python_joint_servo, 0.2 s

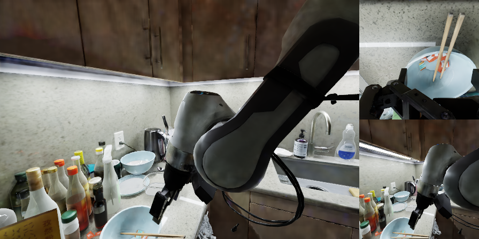R joints 16 -1 14 -144 -1 163 5, 475 270 167, 28 15 -95, -46 89 0, 89. Camera 150 444 488, 80 -57 -17, -59 -81 -3
arm.servo_j([0.277, -0.011, 0.241, -2.516, -0.016, 2.851, 0.080])
arm.gripper.move(0.089)

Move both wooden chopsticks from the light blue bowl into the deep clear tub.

arm.servo_j([0.287, 0.057, 0.246, -2.472, -0.066, 2.900, 0.120])
